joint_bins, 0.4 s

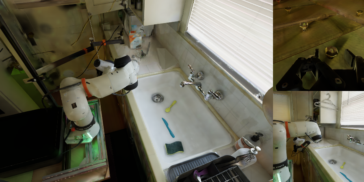R joints 11 85 60 -106 -141 130 148, 252 654 42, 36 51 -78, -4 84 54, 57. Camera 179 -520 1008, 18 65 -74, 96 -27 0

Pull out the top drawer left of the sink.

129 127 127 128 128 128 130 53
